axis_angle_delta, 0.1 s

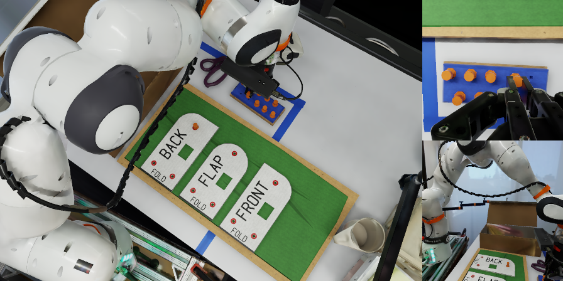R 546 -159 70, -23 5 -97, 16 99 1, 12. Camera 142 -297 1051, 22 17 -96, 45 -89 -5

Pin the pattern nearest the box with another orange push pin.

position: -7.0 3.5 3.2; rotation: -0.35 0.93 -0.08 1.1; gripper: 0.0
